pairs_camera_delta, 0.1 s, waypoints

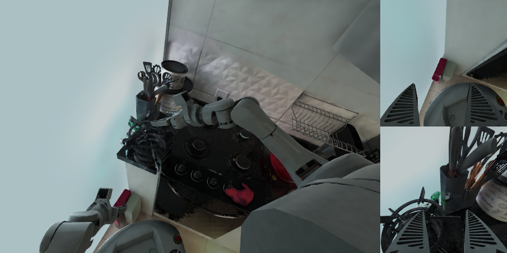R -136 -38 717, -74 2 67, 57 -49 66, 91. L -368 380 723, -22 31 92, 97 12 19, 119. Base. Head -26 48. Camera 662, 22 -68 -70

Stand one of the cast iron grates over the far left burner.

R: position x=-4 y=+9 z=+11 rotation rx=-0.4 ry=-0.3 rz=+0.3 grip=+1 | L: position x=+0 y=+1 z=+0 rotation rx=-0.1 ry=+0.1 rz=-0.2 | base forward=+0 left=+0 turn_left=+0.1 | head pan=+0.0 tilt=-0.2
